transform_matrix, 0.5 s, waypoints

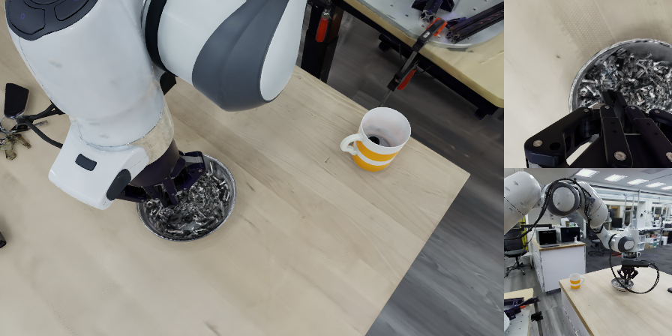R 712 95 44, -1 1 -100, -91 42 1, 10. Camera 759 337 548, -30 -35 -89, -75 66 -1
matrix: -0.420 -0.908 -0.005 0.712 -0.908 0.420 0.005 0.095 -0.003 0.007 -1.000 0.044; gripper: 0.010

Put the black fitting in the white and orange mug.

matrix: -0.420 -0.908 -0.004 0.650 -0.908 0.420 0.004 0.126 -0.002 0.006 -1.000 0.118; gripper: 0.000
